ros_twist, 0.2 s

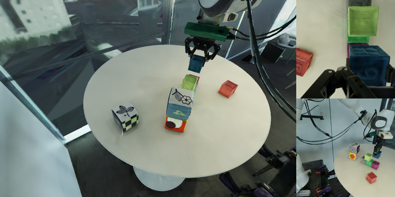R 661 -47 157, 1 2 -100, 88 48 1, 51. Camera 316 435 504, 58 -37 -72, -55 -84 -1

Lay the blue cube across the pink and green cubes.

twist: {linear: {x: 0.002, y: 0.001, z: 0.000}, angular: {x: 0.00, y: 0.00, z: 0.00}}
gripper: {position: 0.011}
